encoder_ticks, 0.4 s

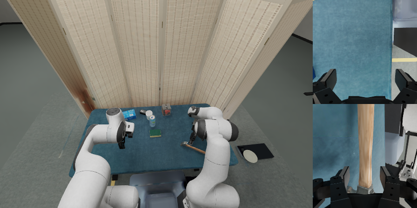R joints -9 41 -6 -101 16 86 43, 416 -295 59, -73 42 -55, -55 13 83, 46. L joints 0 -40 -1 -154 -1 113 46, 328 243 297, -2 0 -100, -100 2 2, 85. Camera -87 42 1128, 68 -3 -73, -4 -100 1
1946,2518,1979,894,2231,3026,2534,46,2045,1595,2036,294,2037,3335,2567,85

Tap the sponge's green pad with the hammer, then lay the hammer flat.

1952,2487,1984,820,2236,3087,2529,46,2045,1595,2036,294,2037,3335,2567,85
